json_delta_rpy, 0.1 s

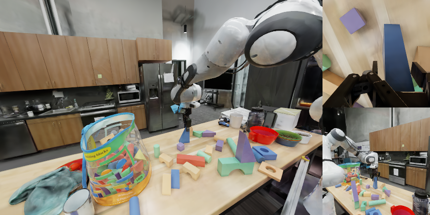R 599 27 110, -2 0 -100, 84 -55 -2, 57. Camera 113 560 475, 80 -54 -27, -57 -82 -7

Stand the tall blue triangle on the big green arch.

{"arm": {"position": {"x": 0.4, "y": -0.4, "z": 0.0}, "grip": 0.18}}
